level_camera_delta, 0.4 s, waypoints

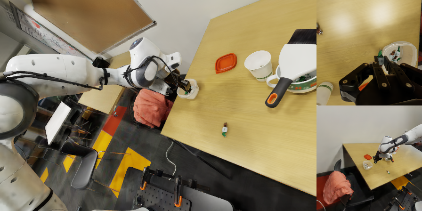R -272 514 529, -1 100 3, -69 -3 72, 19. Camera 636, -54 59 61, 74 67 0

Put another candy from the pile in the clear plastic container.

R464516560496494499481
